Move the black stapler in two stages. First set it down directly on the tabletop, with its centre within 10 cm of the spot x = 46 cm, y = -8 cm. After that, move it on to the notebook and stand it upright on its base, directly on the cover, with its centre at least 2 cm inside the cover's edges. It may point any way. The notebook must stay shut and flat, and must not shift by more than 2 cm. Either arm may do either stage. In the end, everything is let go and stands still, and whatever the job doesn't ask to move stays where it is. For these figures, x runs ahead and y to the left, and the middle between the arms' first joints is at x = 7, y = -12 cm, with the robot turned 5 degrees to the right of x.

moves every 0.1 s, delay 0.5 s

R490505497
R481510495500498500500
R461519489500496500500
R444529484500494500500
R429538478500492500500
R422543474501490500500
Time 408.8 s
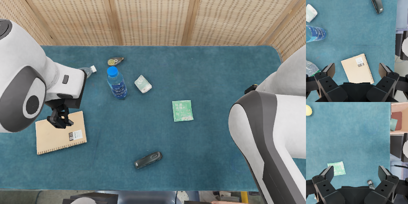C568 R565640291501600500490500401085e553556173 L439641301502600499492499400085e429555183

R421545471501488501500
R422546471502487501500
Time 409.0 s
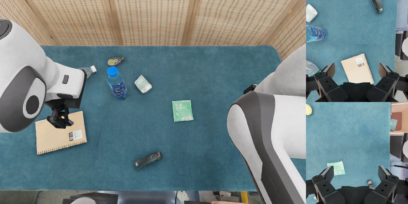C568 R563641291501600500491500400085e553556173 L439641301502600499492499400085e429555183

R425548472502487501500
R426550473501486501500
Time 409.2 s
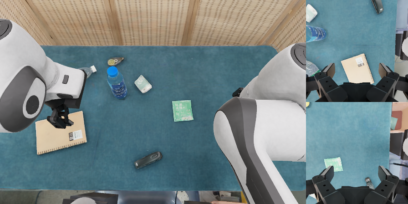C568 R553645290501600499496499400085e554556173 L439641301502600499492499400085e429555183

R427555475499487500500
R427560477498487500500
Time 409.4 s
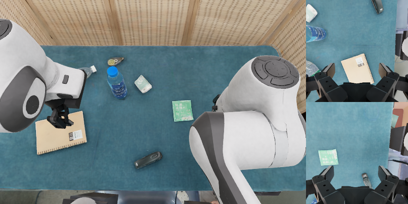C568 R540652286501600499502499400085e555556172 L439641301502600499492499400085e429555183

R431567479497488500500
R434572480496489501500
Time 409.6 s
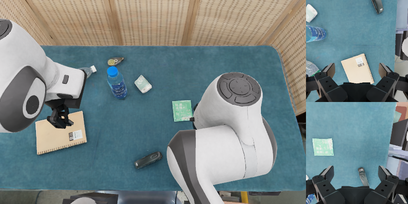C568 R526659282501600501512501401085e558556172 L439641301502600499492499400085e429555183

R449573484495492501500
R462571487494495501500
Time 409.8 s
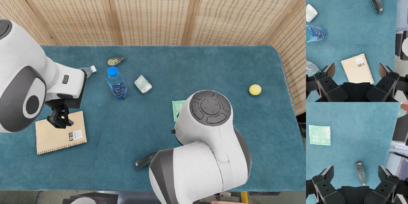C568 R518664279500600503518503402085e558555175 L439641301502600499492499400085e429555183

R476560492494498501500
R486549496495499500500
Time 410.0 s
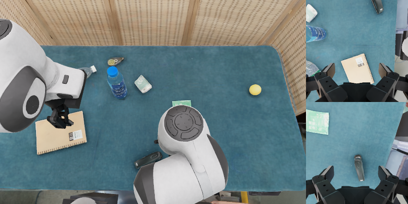C568 R508671276501600505525504403085e556552181 L439641301502600499492499400085e429555183

R492532501497500499500
R494518502
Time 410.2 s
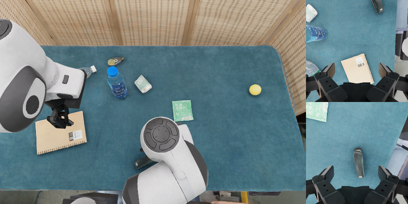C568 R500681274501600505530505405085e552550191 L439641301502600499492499400085e429555183

R495509502
R495504501
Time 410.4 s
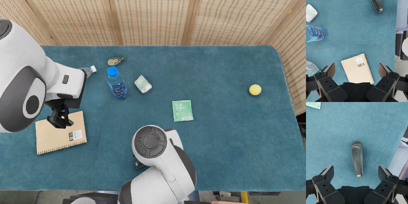C568 R496690272499600503532503405085e548549202 L439641301502600499492499400085e429555183

R497503501
R498504500
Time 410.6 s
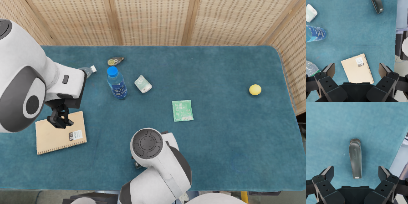C568 R495695271500600501533501405085e545549209 L439641301502600499492499400085e429555183

R499504500
R499504500
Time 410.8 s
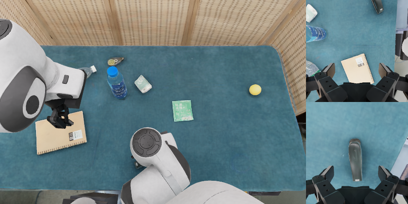C568 R495697272500600500532500405085e544549212 L439641301502600499492499400085e429555183

R499504500
R498503500
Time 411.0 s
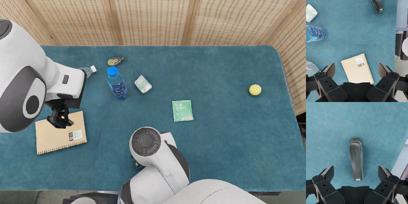C568 R494697272500600501532501405085e544549213 L439641301502600499492499400085e429555183

R499502500
hold
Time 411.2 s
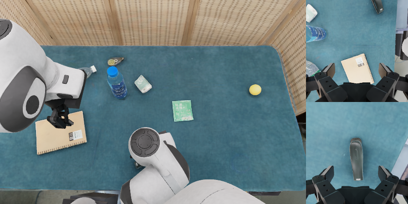C568 R494697272500600501532501405085e544549213 L439641301502600499492499400085e429555183

hold
hold
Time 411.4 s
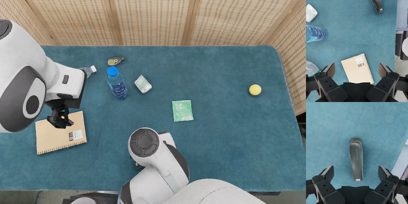C568 R494697272501600501532501405085e544549214 L439641301502600499492499400085e429555183

hold
hold
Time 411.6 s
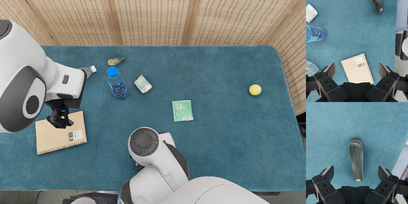C568 R494698272500600500532500405085e543549214 L439641301502600499492499400085e429555183

hold
hold
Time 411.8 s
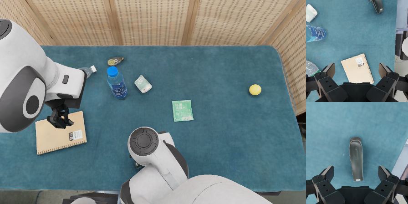C568 R494698272500600500532500405085e543549215 L439641301502600499492499400085e429555183

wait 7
R500508499500497500482
R500518499500495500482
R500530498500494501484
R501541496498495501500
R500543494496497501500
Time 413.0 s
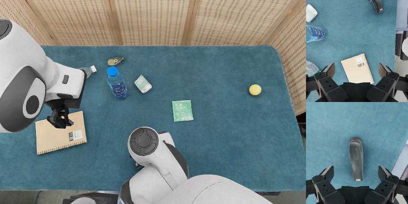C568 R494698272500600500532500405085e543549215 L439641301502600499492499400085e429555183

R500540494495499501500
R499529497495501501500
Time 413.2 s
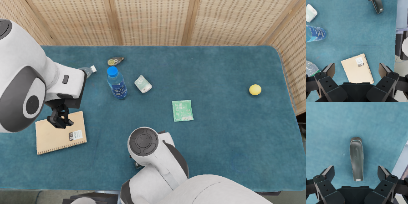C568 R494698273501600502535501406068e543549216 L439641301502600499492499400085e429555183

R496518500497501501500
R494510501
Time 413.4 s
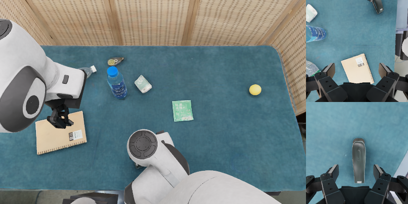C568 R494701273501600504538504408067e542550220 L439641301502600499492499400085e429555183

R494505500
R495503499
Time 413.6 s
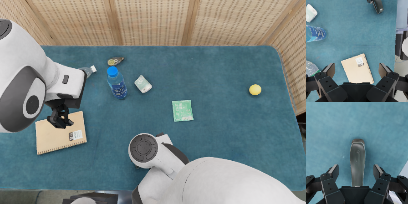C568 R495707272501600503540502408067e542552227 L439641301502600499492499400085e429555183

R496504499
R497504500499500500460
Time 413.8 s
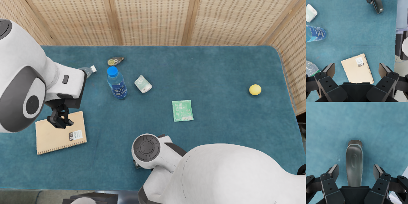C568 R495710272500600501539501408067e541553233 L439641301502600499492499400085e429555183

R498504500499500500460
R499503500499500500460
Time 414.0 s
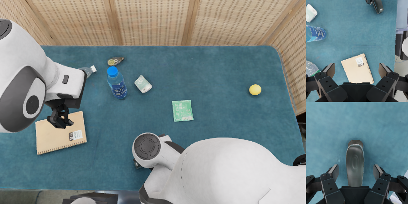C568 R495711272500600501539501408067e541553233 L439641301502600499492499400085e429555183

R500503500499500500460
R500501500499500500465
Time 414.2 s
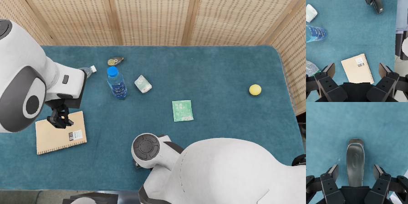C568 R494711272500600501539501408067e540553233 L439641301502600499492499400085e429555183

R500501500499500500470
R500501500499500500470
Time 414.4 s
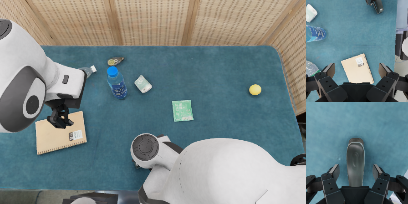C568 R494711272500600501539501408049e540554234 L439641301502600499492499400085e429555183

R500501500499500500470
hold
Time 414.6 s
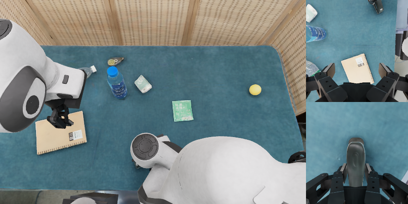C568 R494711272500600500539500408030e540554234 L439641301502600499492499400085e429555183

hold
hold
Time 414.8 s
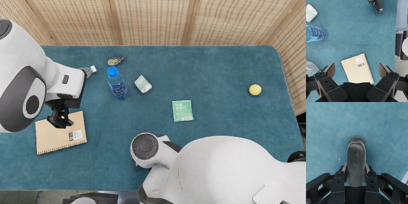C568 R494711272500600500539500408030e540554235 L439641301502600499492499400085e429555183

hold
R501488500
R501476501
R500464504
R502452509503499499490
R506456510505499498490
R510465508506499497490
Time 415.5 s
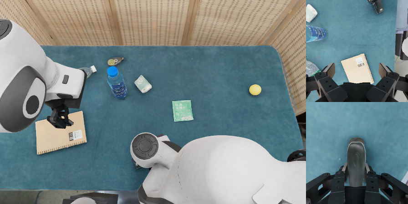C568 R494711272500600500539500408030e540554235 L439641301502600499492499400085e429555183

R512476503506499497490
R512485500504499498490
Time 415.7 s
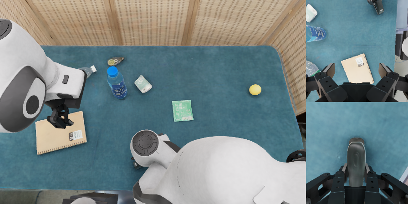C568 R492710271498600495538497408030e540553233 L439641301502600499492499400085e429555183

R512489498503500498490
R512490498503500498490
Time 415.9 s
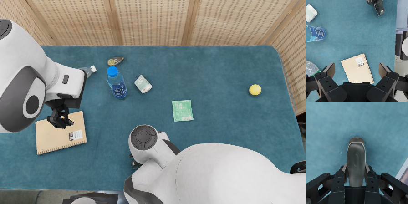C568 R490704273498600495538497408030e541551227 L439641301502600499492499400085e429555183

R511489499504500499490
R508488502505500499490
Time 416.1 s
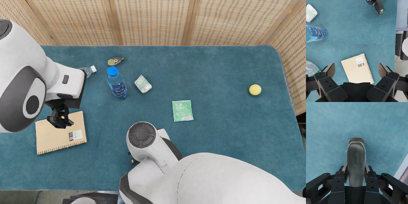C568 R490702274498600497539498408030e541551224 L439641301502600499492499400085e429555183

R505488505505500499490
R502489506504500500490
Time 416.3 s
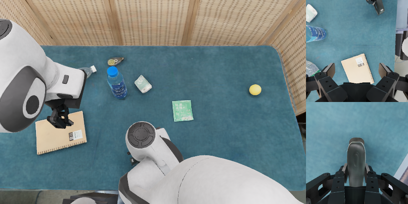C568 R491702274498600496539497408030e542551223 L439641301502600499492499400085e429555183

R500493506
R498497504
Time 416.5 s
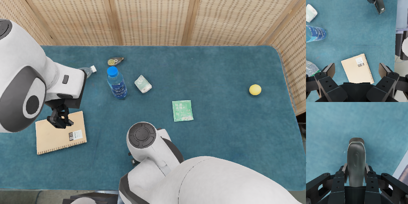C568 R492702272499600496539496408030e542550222 L439641301502600499492499400085e429555183

R498501501
R497503499
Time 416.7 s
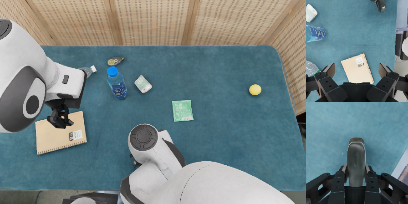C568 R493701272500600498539498408030e542550220 L439641301502600499492499400085e429555183

R498503499
R497503499
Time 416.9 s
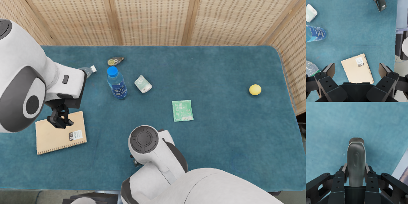C568 R494699273500600500539500408030e543549217 L439641301502600499492499400085e429555183

R497503499
R497503499
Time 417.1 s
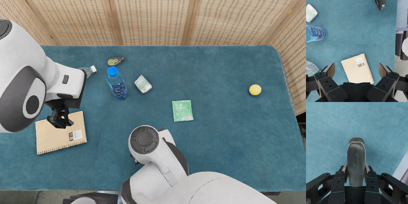C568 R494698274500600501539501408030e543549216 L439641301502600499492499400085e429555183

R497503500
R497503500
R497503500
R497503500
R497502500
R497501501
R497500502
R498500502
R499499502
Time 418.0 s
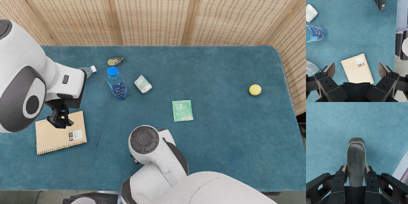C568 R494699273500600500539500408030e543549216 L439641301502600499492499400085e429555183

hold
hold
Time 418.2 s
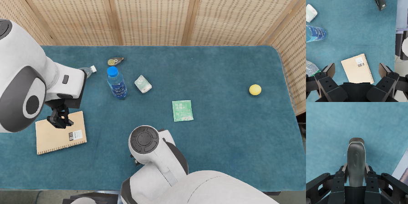C568 R494699273500600500539500408030e543549217 L439641301502600499492499400085e429555183

hold
hold
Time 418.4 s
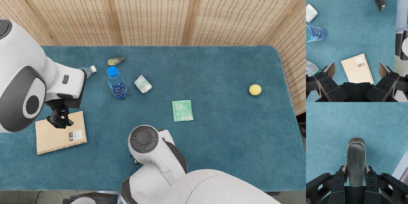C568 R493699273500600499539500408030e542549217 L439641301502600499492499400085e429555183

R499498512501502500490
R497495523501504500490
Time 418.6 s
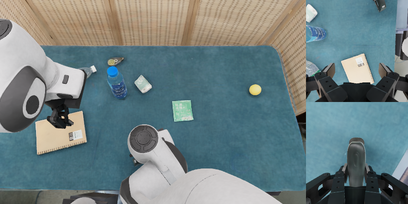C568 R493699274500600500539500408030e542549218 L439641301502600499492499400085e429555183

R494493544500511500490
R492493560500518499490
R490499575499524499490
R488505584498528499490
R488521575497524499490
R489534563497520499490
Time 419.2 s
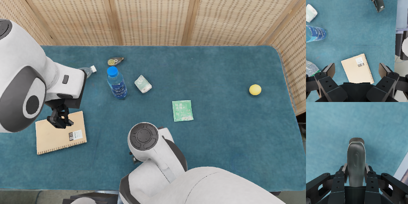C568 R492697278498600501535502406030e543550219 L439641301502600499492499400085e429555183

R491541540497512498490
R493541522498506498490
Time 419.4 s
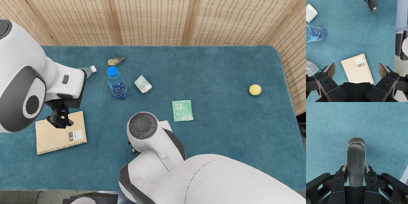C568 R491695288498600502525503403030e543551224 L439641301502600499492499400085e429555183

R492532510500502498490
R493522505
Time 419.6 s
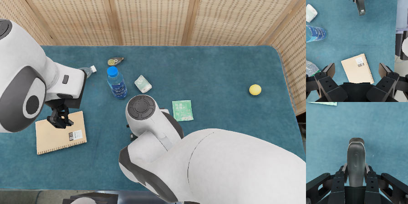C568 R490695300498600502511503401030e543553234 L439641301502600499492499400085e429555183

R494513503503500498490
R496507504503499498490
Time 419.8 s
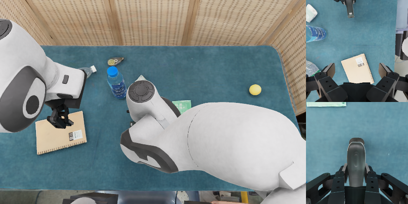C568 R490701308498600500502500400030e543557244 L439641301502600499492499400085e429555183

R497502504503499498490
R498501504503499498490
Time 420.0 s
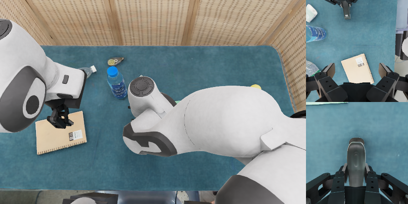C568 R489708310498600498500498400030e542561251 L439641301502600499492499400085e429555183

R498501503503500498490
R498501503503500498490
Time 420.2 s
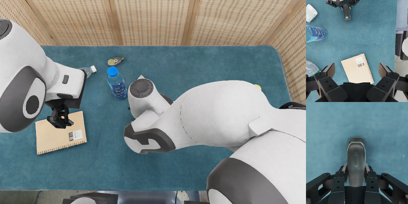C568 R488711310498600497500497400030e541563253 L439641301502600499492499400085e429555183

R498501503502500498490
R498501503
